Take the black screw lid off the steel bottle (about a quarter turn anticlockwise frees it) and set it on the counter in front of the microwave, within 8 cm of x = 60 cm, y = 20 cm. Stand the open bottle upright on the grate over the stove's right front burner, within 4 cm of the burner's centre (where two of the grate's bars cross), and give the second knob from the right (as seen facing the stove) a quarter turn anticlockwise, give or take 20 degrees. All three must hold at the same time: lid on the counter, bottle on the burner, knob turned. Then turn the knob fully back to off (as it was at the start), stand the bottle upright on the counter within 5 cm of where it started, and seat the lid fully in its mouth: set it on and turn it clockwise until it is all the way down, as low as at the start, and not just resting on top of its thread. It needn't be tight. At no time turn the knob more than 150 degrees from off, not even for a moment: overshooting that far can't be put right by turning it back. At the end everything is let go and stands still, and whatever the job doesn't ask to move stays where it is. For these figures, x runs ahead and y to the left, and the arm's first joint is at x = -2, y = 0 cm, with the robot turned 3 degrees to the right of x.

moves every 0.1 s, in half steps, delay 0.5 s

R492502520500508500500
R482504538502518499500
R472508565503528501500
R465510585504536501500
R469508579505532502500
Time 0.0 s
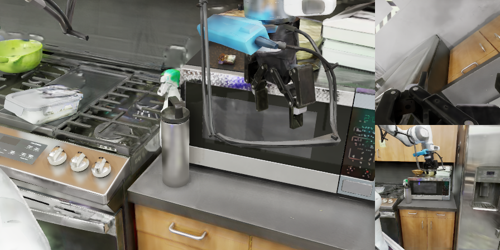C528 R538594424510599493455511588089e429522363

R471506585505534502494
R474504588505536502494
R475502583506534504494
R472504589506536504500
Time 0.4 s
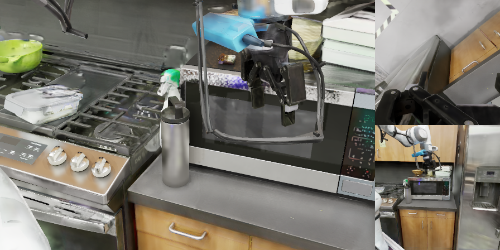C528 R535595428510599492462511592089e429522364

R469504592506538504500
R471502585506536504500
R468502590506538504495
R467502592505538507495
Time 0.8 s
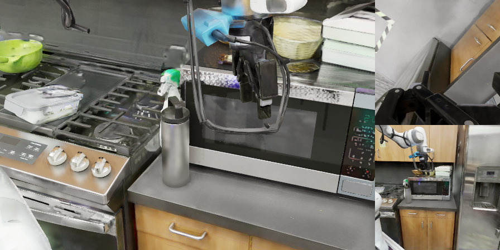C528 R530597439510599492478510597083e431522367

R469502585505536507495
R466502589505536507500
R465504593504538505500
R467502586504536505500
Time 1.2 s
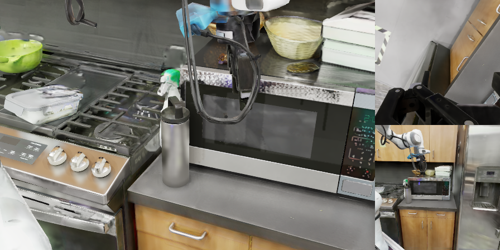C528 R525599451509599493495507600083e434522371

R466502589504538505495
R467502591505540507495
R468502584504536505495
R468502588504536505500
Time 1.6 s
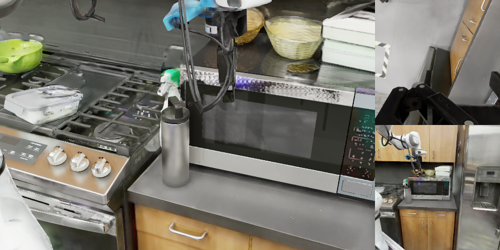C528 R520600462507600494513505599078e438522375

R467502591504538505500
R469502585502536506500
R470504587502536506495
R470504589501538504495
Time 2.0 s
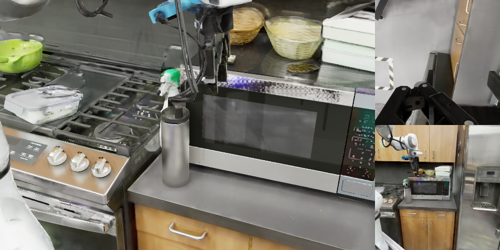C528 R515602474506600495531503595073e443523380

R475504583501536502495
R475506585501536502500
R476508587500538500500
R478508580500534500500
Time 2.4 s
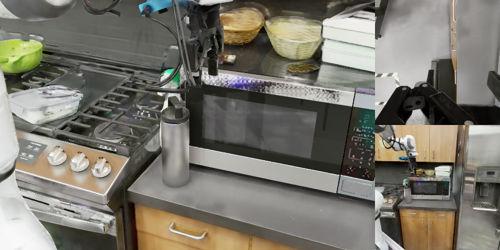C528 R509603486504600497548501588073e447524386

R477512583500536500495
R476514587500536500495
R480514580499534498495
R478518582499534498500
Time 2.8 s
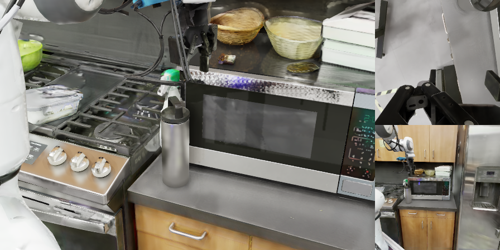C528 R504605497501600498561501579068e452526391

R481520577500534500500
R483518572500532500500
R491514558499526498500
R496512548499522498495
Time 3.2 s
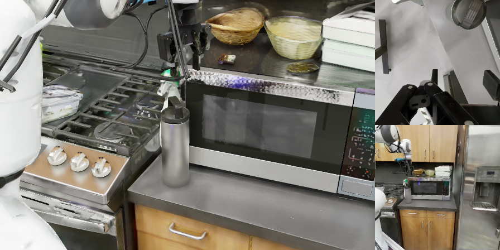C528 R498608510501600500576500565063e456530399

R497510539499518498495
R499508534499516498495
R502506529499514496500
R503504527499514496500
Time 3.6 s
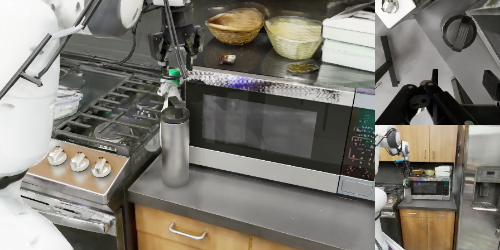C528 R493612520500600500585500552063e459535406

R504504524499512496500
R504504524499512496500
R504504524499510496500
R505502520499508496500
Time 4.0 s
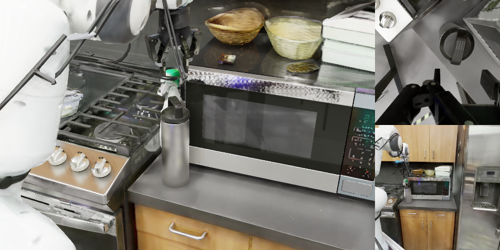C528 R491614525499600501589500546058e461537410

R505500515499506496500
R508498510499506496500
R509494507499504496500
R511494507
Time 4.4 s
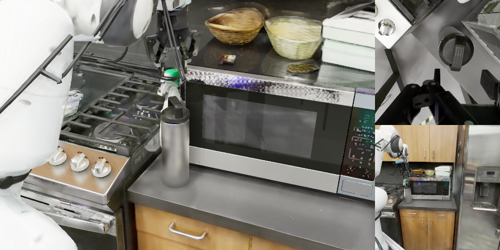C528 R490616528499600501591500541058e461539412

R509494507
R506496506
R504498505
hold
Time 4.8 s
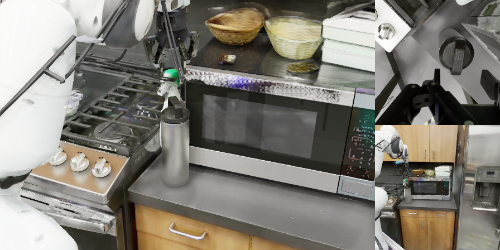C528 R489617529499600501592501539058e462540413

hold
hold
hold
hold
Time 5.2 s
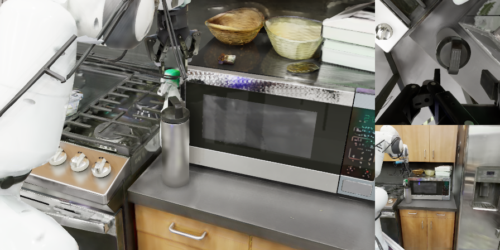C528 R490616529500600501592499538058e462541414

hold
R499516496500502500500
R501530496500504500500
R502554493500508500500
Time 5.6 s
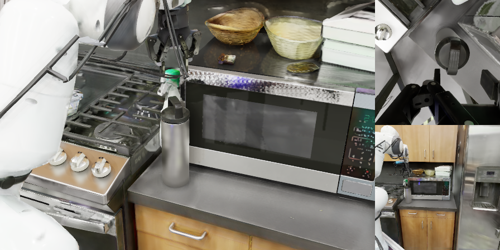C528 R491616530500600500593499538058e462541415

R504574492502510499500
R504582492502508499500
R501578491502506499500
R499558492
R500546494
R498536494
R498532494
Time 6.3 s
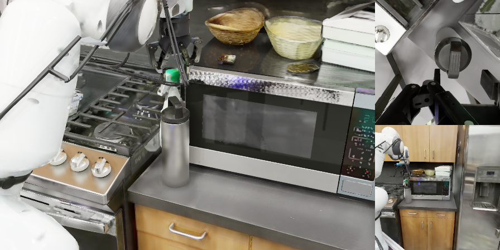C528 R491621530500600500594500535058e462542416

R498530494
R501526496e484492497
R501524496e484492497
R497524497
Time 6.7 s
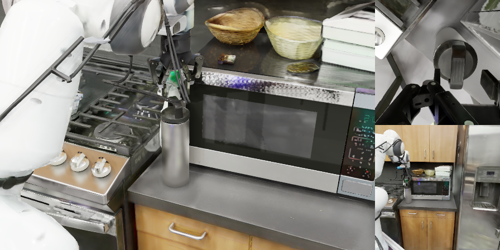C528 R491631529499600499595501533058e463543417

R490524497
R490520497505502502500
R492516496506502504491
R494510496506502504491
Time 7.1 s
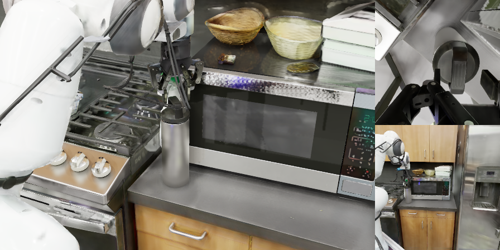C528 R492634529500600499595500532058e463544417

R492508496504502505491
R492506494504502505500
R492506494504502505500
R492504494
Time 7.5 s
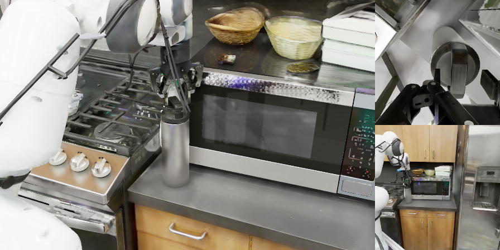C528 R492637529502600499594498533058e462544418

R494500494
R495496493
R497492492
R499490492
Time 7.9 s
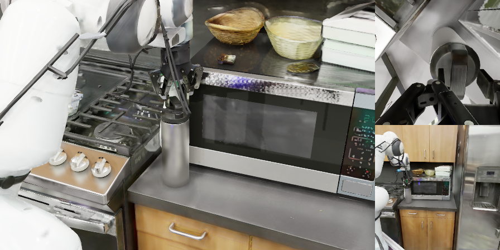C528 R492638529502600499595498532049e462544418

R500492494499498498491
R501494496500498500491
R501498497500498500491
hold
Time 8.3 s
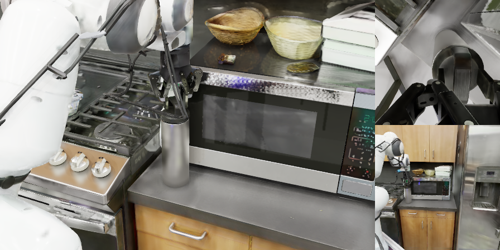C528 R491639530500600500595500531049e462544418

hold
hold
hold
hold
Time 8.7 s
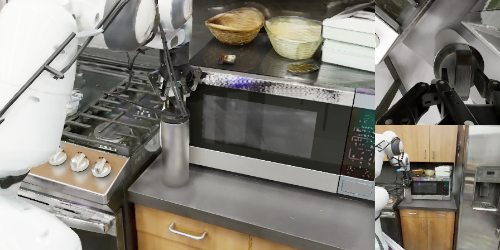C528 R491638529501600501595499531040e462543417

hold
hold
R499502503500500500460
R499502503500500500460
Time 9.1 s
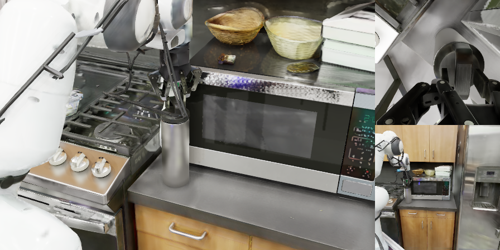C528 R491638528501600500595499532040e462543417

R499502503500500500461
R499502503500500500477
R499502503500500500481
R499502503500500500481
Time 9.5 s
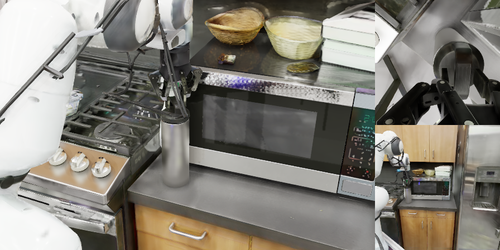C528 R491638528501600500595499532040e462543417

R499502503500500500481
hold
hold
hold
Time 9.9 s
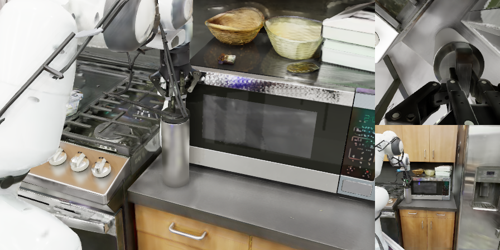C528 R491638529501600500595499532019e462543417

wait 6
R501504502
R501504502
R501504502
R501504502
R501504502
R501504502
R501504502
R501504502
R500526500500476500490
R500528500500452500490
R502526499500418500490
R502526495497392499490
R502526489497378497490
R506526487495372498490
R507530485495368498490
R507530485495368498490
R507530485494368496490
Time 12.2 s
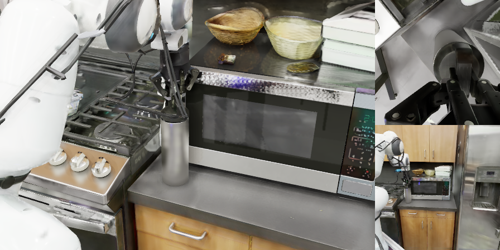C528 R491638530500600503587499550019e462543417

R505526485494364496490e519508500
R505526485496326495490e523510498
R505526485496282495490e529512498
R505526485495262493490e533514497
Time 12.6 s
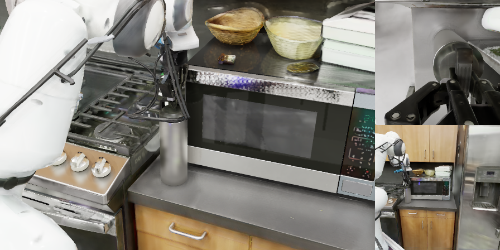C528 R491638531499600504531497595019e465543416

R507528485495266493490e533514497
R511528483495308493490e529512498
R511526483494352494490e523512500
R510528481494398496490
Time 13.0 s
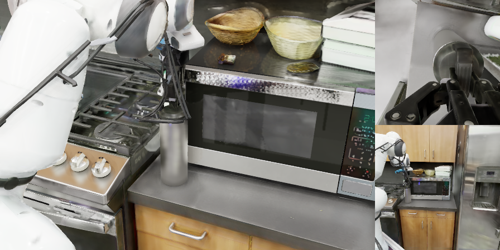C528 R492638531498600504516497599019e466544416

R508528482492442496490
R500500500500500500490
R500500500500500500490
hold
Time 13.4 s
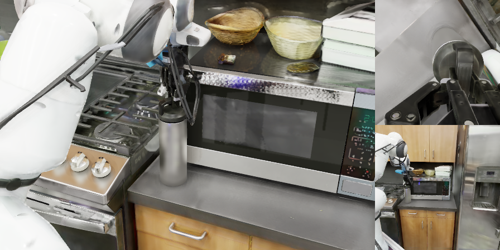C528 R492638532498600504446495584019e468544415

hold
hold
hold
hold
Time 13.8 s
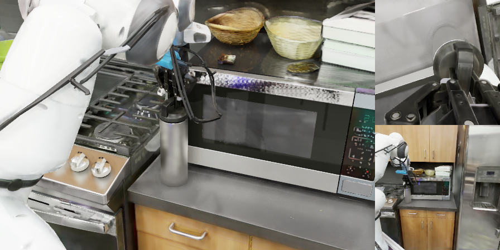C528 R492638532498600504424496565019e469545415

hold
hold
hold
hold
R503500497495508498490
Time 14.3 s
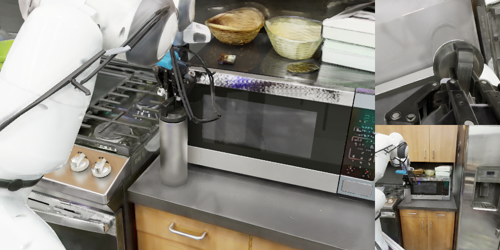C528 R492638532497600504425495566019e470545415

R503498497490516495490
R503486497490516495490
R502472499492512496490
R502450499495504498490
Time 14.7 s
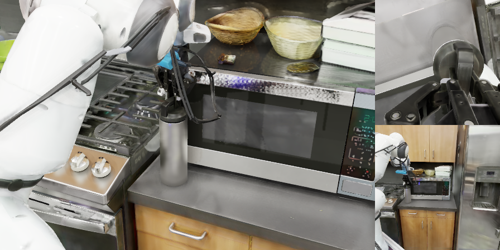C528 R492638533497600504424495565019e470545415

R504428501497498497490
R503406503497482497490
R501390504499468496490
R501410502499474496490
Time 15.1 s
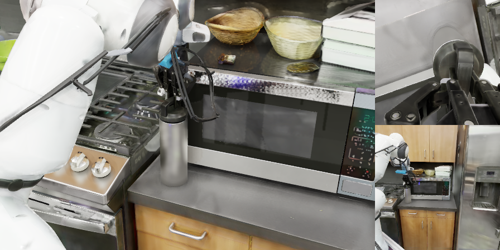C528 R492638532498600502426497567019e470545415

R501434497499486496490
R502456495499494496490
R502466493
R502468493
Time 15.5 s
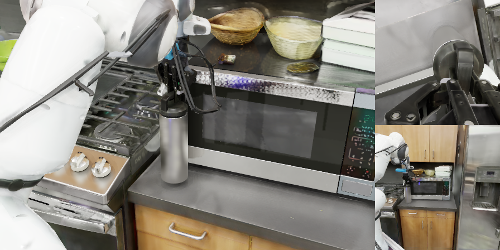C528 R492633532498600500423498564019e470545416

R502468493
R500470494
R498474494
R498482494
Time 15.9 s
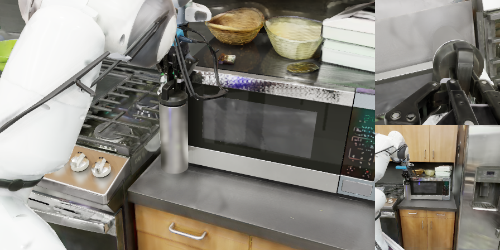C528 R492627533497600500418498557019e469545416

R500492494
R502500495
R505506496
R503508497
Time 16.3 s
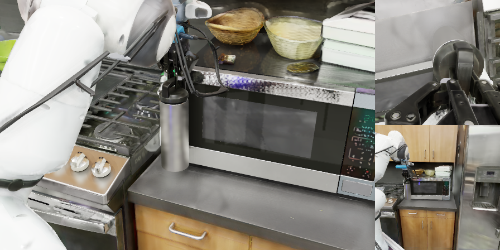C528 R492625533498600500418498557019e469545416

R499506498
R497504499
R496504499
R496502501
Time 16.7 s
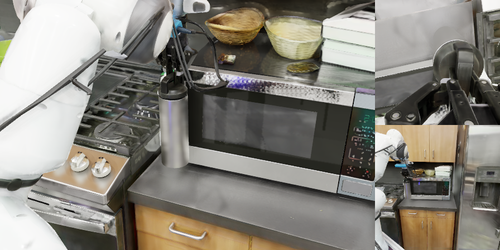C528 R492622533499600500417499556019e468544415

hold
hold
hold
R514500486
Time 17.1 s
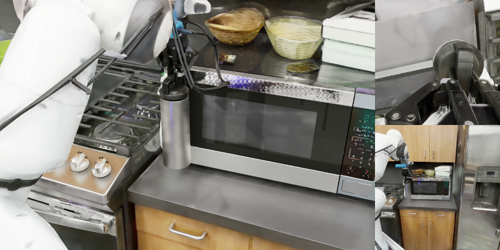C528 R492623532499600499418500557019e468544415

R530502472503498501490
R551502452503496501490
R564502435503494501490
R556498437
R553502434501494502490
R550506433501494502490
R549508434501492504490
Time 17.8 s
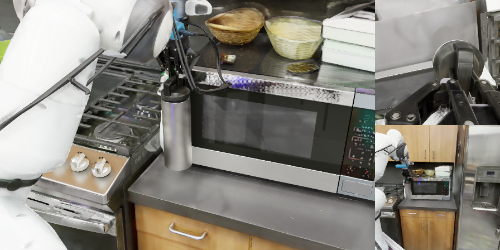C528 R494623531500600499417500556019e468543414

R549526436503492503490
R548540438503492503490
R536540451503494501490
R523556464501494502490
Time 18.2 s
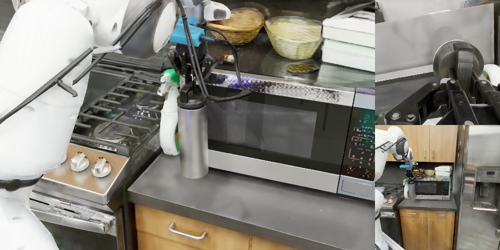C528 R505624522500600499416501554019e469540408

R512566474503494503490
R508574482503492503490
R505584490503492503490
R503592497503492501490
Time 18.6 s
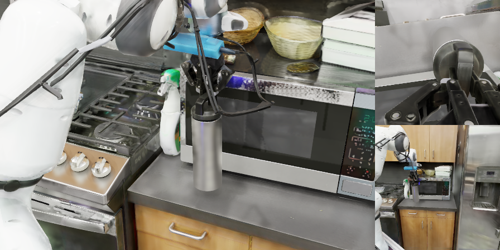C528 R512628514500600499414500551019e470537404

R495612498499490503490
R491618493497492503490
R485648488494490506490
R479648482493492509490
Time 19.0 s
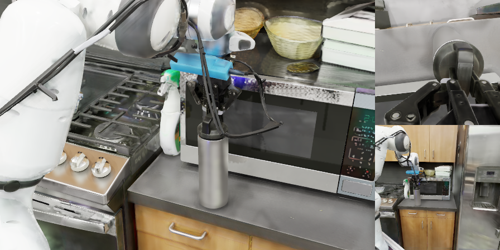C528 R517638509500600500412500548019e471537402

R477648478489492510490
R475648473487494511490
R475648471486494514490
R475648471486494514490
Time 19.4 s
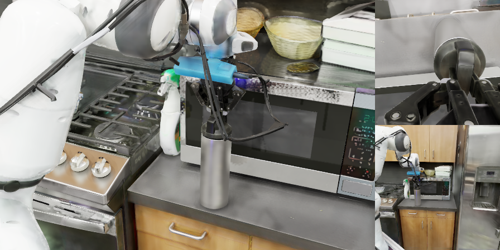C528 R519638511503600504412501547019e471537402

R475648471486494514490
R475648471486494514490
R473648471486494514490
R472648470486494514490
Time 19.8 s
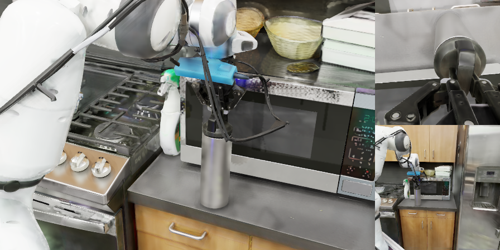C528 R520638512505600506411501546019e471537402

R472648470486494514490
R472648470486494514490
R472648470486494514490
R472648470486494514490
R500500500500500500490
hold
R500492500
R500492500
R500492500
R500494500
R500494500
R497498492497500503490
R495502487
R492502484496500506490
R491502482494500506490
R490502484496500506490
R488502485496498506490
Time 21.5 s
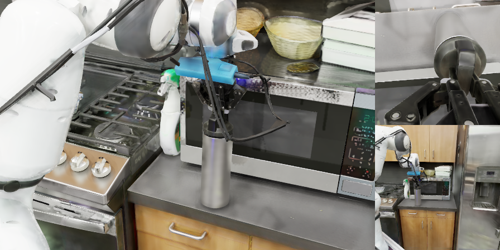C528 R520638512505600506411501546019e471537402

R488502483494498508490
R486502486494498508490
R487504481494498508490
R485504482495500510490
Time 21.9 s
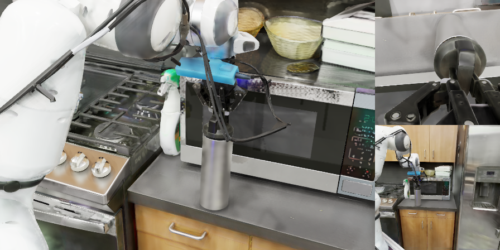C528 R520638510504600504411501546019e472537401

R486504486494500508490
R490504489496498508490
R489502493498498507490
R490502497500498506490
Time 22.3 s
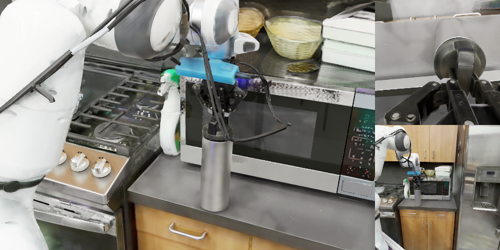C528 R520638508503600502411501546019e472537401

R490502497500498506490
R490502497
R491502499
R494502500
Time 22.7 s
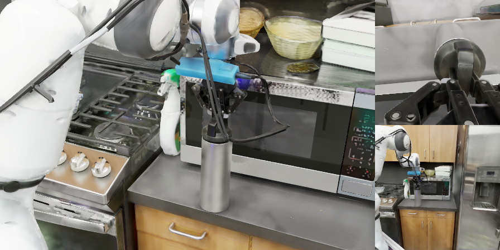C528 R519638507501600500411501546019e472537401

R494502500
R496502501
hold
hold
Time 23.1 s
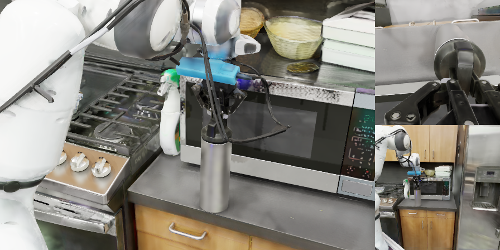C528 R519638506500600500411500546019e472537400

hold
hold
hold
hold
